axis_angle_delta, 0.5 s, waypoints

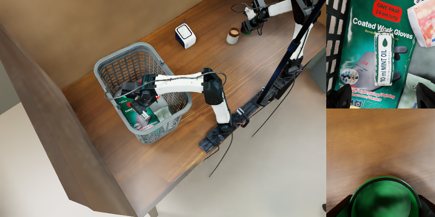R 386 -369 22, 43 -12 -90, -29 -96 0, 68. L 319 519 148, 27 2 -96, 10 -100 0, 64. Camera -178 797 1194, 36 -30 -89, -65 -76 -1

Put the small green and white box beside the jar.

right position: 0.1 0.0 0.1; rotation: 0.30 0.95 -0.01 0.1; gripper: 10.1
left position: 1.1 -0.2 -5.4; rotation: -0.42 -0.90 0.11 0.4; gripper: 6.3
